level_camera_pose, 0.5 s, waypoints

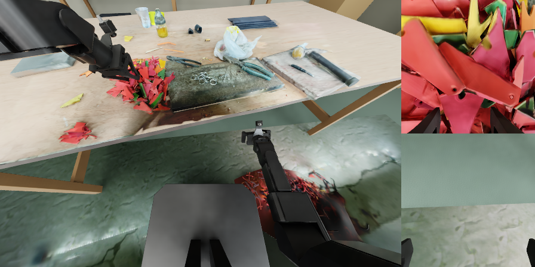R 306 569 343, 10 54 83, 99 -17 -1, 99. L -239 236 365, 21 89 41, 98 -18 -13, 42. Base. Camera 280, 0 86 50, 100 0 0
R576642336510554583599483499099 L440559341521589541598482487042 B500500500

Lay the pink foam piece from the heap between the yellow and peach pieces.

R577642336511554583599483499099 L440559341522589541597482487035
